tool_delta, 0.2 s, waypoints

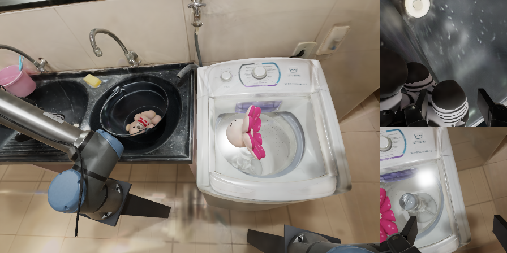R 444 303 241, 11 89 43, 97 0 -24, 87. L -913 696 519, 60 78 16, 36 -45 82, 60. Camera 716, -11 87 48, 99 12 0

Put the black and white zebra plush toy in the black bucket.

L499501504500500500501
